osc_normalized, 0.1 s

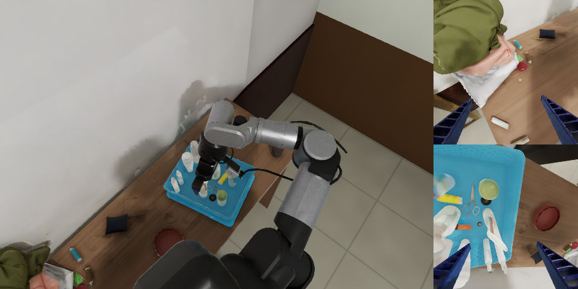R 330 -272 170, -6 26 -96, -42 87 26, 103. L 245 402 204, 73 -35 -59, -43 -90 0, 103. Camera 25 -61 1063, 37 -34 -87, -70 -71 -2

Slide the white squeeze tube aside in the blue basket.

[0.009, 0.008, -0.001, -0.044, -0.040, 0.126, -1.00, 0.000, 0.000, 0.000, 0.000, 0.000, 0.000, -1.00]
